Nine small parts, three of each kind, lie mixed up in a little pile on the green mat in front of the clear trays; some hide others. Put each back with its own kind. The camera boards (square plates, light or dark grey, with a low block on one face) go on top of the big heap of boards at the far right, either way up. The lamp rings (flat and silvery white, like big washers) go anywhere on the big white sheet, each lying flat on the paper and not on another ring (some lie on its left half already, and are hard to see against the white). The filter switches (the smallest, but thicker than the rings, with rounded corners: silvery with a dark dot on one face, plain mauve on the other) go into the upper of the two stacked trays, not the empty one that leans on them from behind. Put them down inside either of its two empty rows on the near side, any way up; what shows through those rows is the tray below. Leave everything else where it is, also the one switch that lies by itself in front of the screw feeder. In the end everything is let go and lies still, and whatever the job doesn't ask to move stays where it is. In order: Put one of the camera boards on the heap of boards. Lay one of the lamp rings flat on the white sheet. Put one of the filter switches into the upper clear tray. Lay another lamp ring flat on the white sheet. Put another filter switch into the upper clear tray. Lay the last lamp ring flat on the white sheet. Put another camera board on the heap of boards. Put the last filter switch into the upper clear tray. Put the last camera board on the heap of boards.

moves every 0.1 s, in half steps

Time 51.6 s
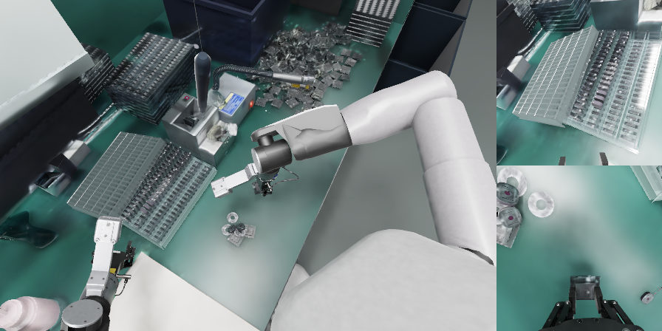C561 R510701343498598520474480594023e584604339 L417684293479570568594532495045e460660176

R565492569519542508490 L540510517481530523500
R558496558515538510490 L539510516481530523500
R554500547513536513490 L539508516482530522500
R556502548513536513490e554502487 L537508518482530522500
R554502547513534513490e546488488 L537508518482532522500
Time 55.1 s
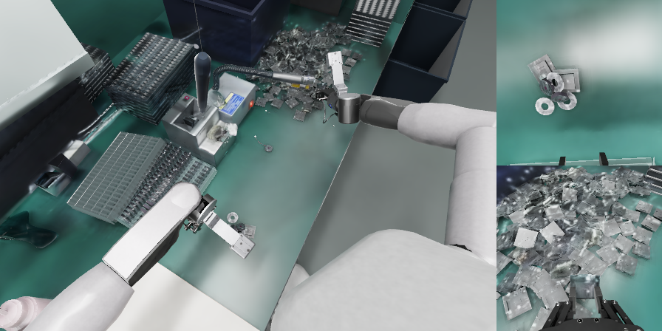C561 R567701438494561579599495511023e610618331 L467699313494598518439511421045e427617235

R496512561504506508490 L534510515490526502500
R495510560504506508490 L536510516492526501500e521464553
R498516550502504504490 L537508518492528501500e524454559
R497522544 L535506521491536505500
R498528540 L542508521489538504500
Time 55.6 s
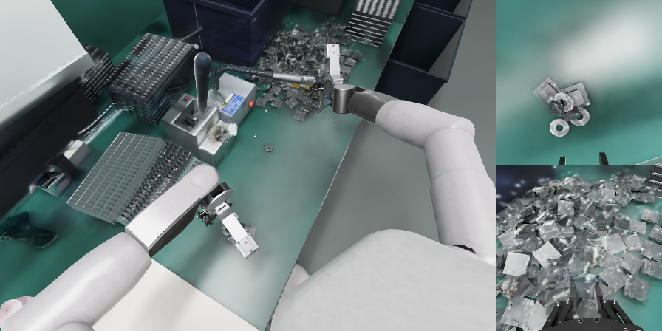C561 R565704452494559581600500508023e597624334 L477701317497599510420504440045e433612247

R498532534 L542508519487538503500e544472560
R500522518500502500514 L537508518487538500500e544466557
R502510504500502500512 L530504520489538501500
R503504500500500500509 L523506516492532501500
L525506513493526499500
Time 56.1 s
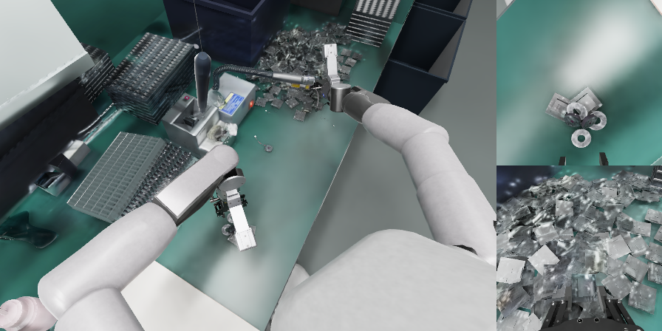C561 R565707455494558581600500507034e589628334 L486703321500600501405500469045e443608259

R501486486 L512504507497512500500e522484521
R502472476 L506502502e511478512
R505462478 L494500501
R503476487e539490493
R502482488e530496491
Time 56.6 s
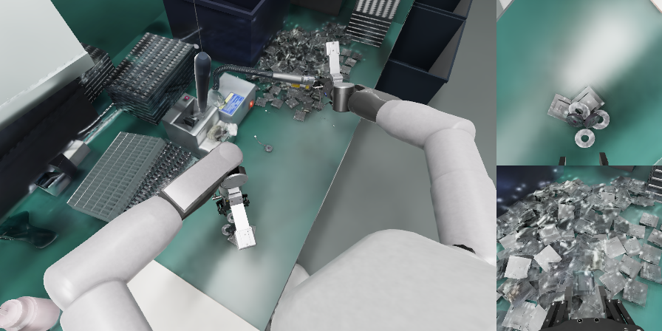C561 R565702451494558581600499508034e599624333 L487703321500600500404500472045e445605261

R504488485
R506486487
R503486490 Le505486504
R501486493 Le506486505
R502488494 L496498502
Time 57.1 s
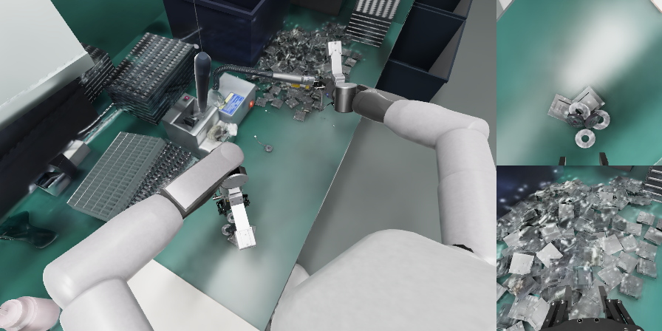C561 R566699448494559581600500508034e604622332 L487703321500600500404500472045e446604262

R503488497
R503488497
R502488494
R503492497
R503496500
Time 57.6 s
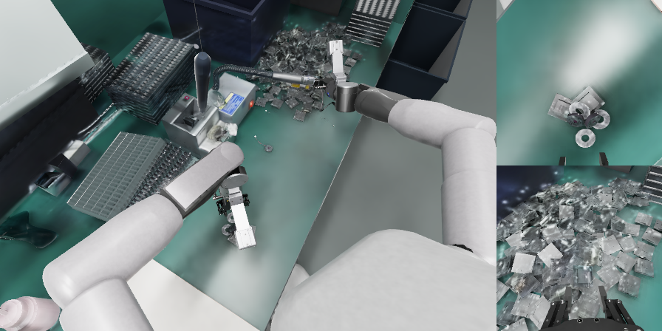C561 R566697447494559581600500508034e606621332 L487703321500600500404500472045e446604262

hold
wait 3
L495522496
L491538495
L491536492497502500500
L495530496
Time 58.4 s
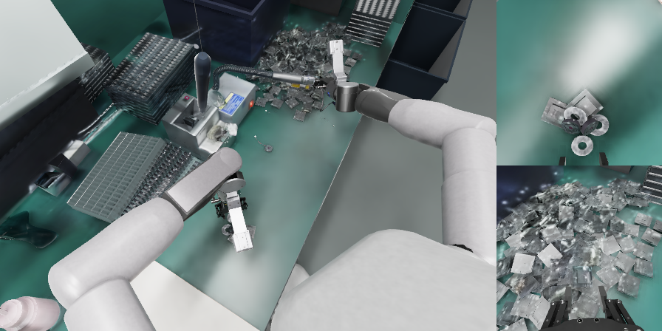C561 R566697447494559581600500508034e606621332 L486708321500600500404500472045e446606262

L498528499
L499528494
L498522496e497526495
L500518497e498526493
L504514498
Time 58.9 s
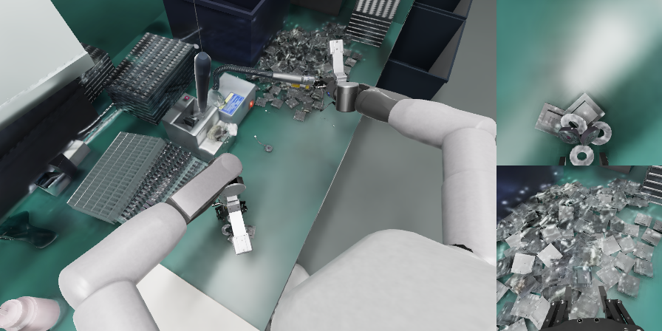C561 R566697447494559581600500508034e606621332 L486714320499600500404499473045e447611261

L500512500
L500512500
L503514500
L503510500
L500504500
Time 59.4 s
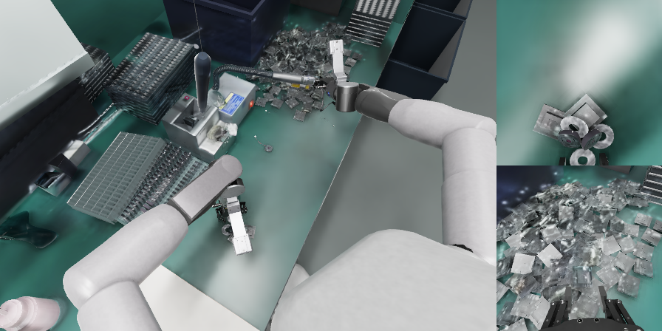C561 R566697447494559581600500508034e606621332 L486716321500600500404500473045e447613262

hold
hold
L500504497
L500504497
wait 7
L500504500
L500506500
L500506497500500500479
L500506497500498500479
L501502496500498500486
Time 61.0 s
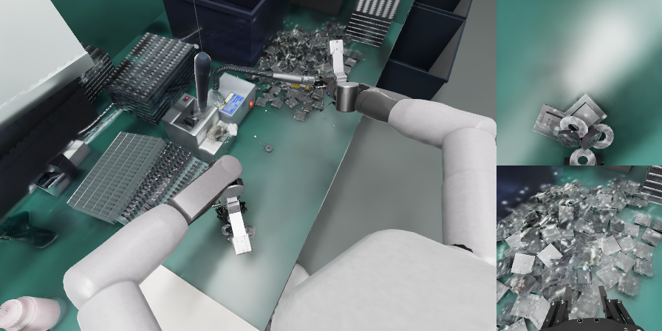C561 R566697447494559581600500508034e606621332 L485716321499600500404499473033e447613261

L500500497500500500492
L500500497498500499492
L500500497498500499492
L498488499
L500476500
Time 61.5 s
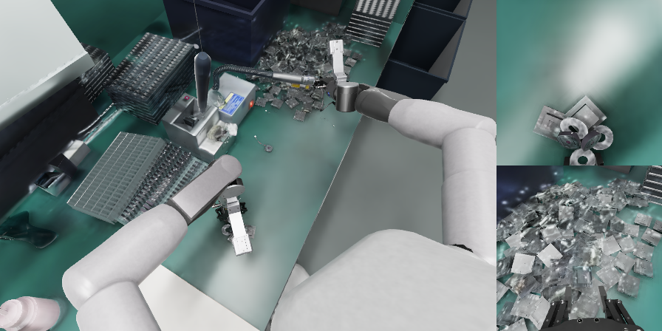C561 R566697447494559581600500508034e606621332 L486715320500600499404499473033e447612261

L499460502
L500452503e484480492
L499446504
L502444504
L499464504
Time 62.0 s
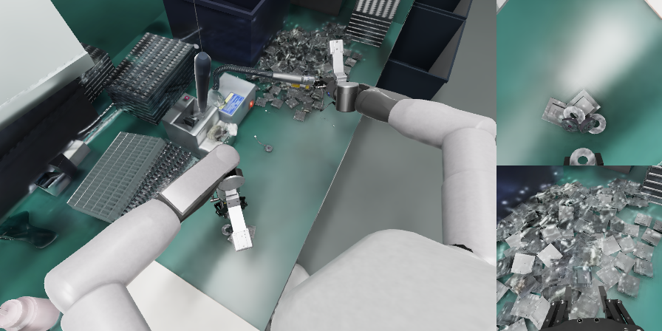C561 R566697447494559581600500508034e606621332 L486705320500600499404500472033e444608260

L497484503
hold
hold
hold
L481498485501494498490
L464498468501490498490
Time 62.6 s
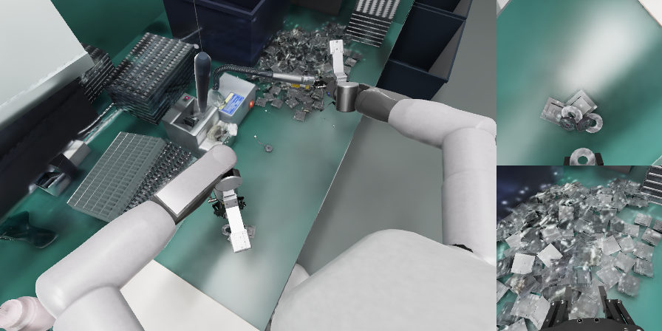C561 R566697447494559581600500508034e606621332 L485703319500600499404500472033e443606259

L447498457502486501490
L445498450502484501490e456474456
L444500449500484500490e458470453
L441498449499484502490
L441500449499484502490
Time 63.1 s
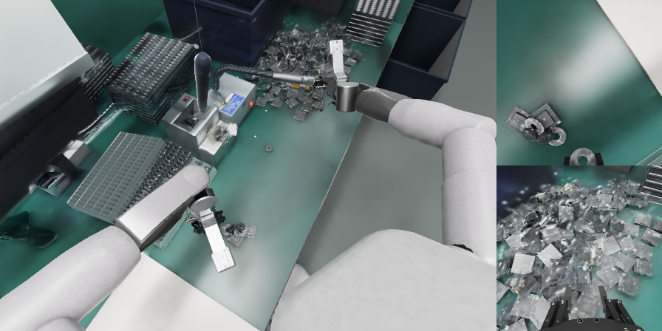C561 R566697447494559581600500508034e606621332 L470703307500600500409500458032e431601246

L442500448500484500490
L463500467500490500490
L463500467500488500490
L456498459500486500490
L442500448500482500490e473482442
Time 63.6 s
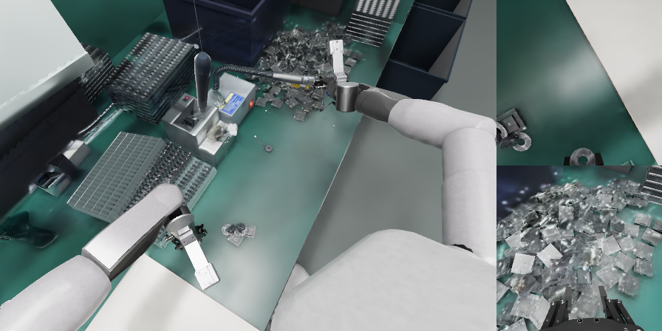C561 R566697447494559581600500508034e606621332 L459703296501600500415501447032e424600234

L464500468500490500490e487484466
L463500467499490502490
L455500458500486500490
L439500448500482500490
L463500467500488500490
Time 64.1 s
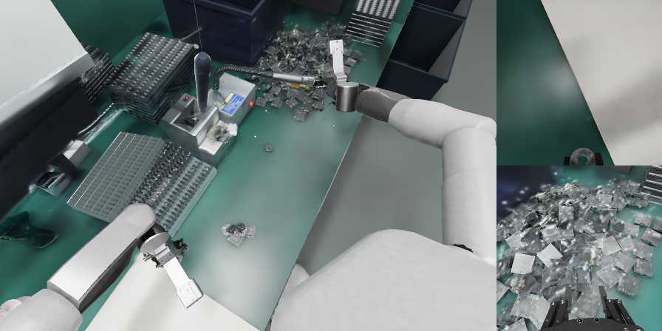C561 R566697447494559581600500508034e606621332 L448703287500600500422500438032e420597222

L466506469500490500490
L458512460500488500490
L445516447499486502490
L453532454500492500490
L460546460
